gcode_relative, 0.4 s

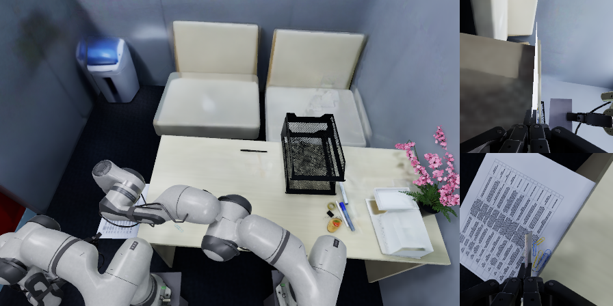R 346 418 80, 1 0 -100, 42 -91 1, 3. L 258 585 -52, 76 -64 12, 2 21 98, 2. Camera -143 -1 1271, 54 -3 -84, -2 -100 2

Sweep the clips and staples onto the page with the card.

T1 G91 G1 X0.3 Y-0.6 Z3.1 A0.0 B0.0 C0.0 S0.0
T2 G91 G1 X0.0 Y0.0 Z0.0 A0.0 B0.0 C0.0 S0.1
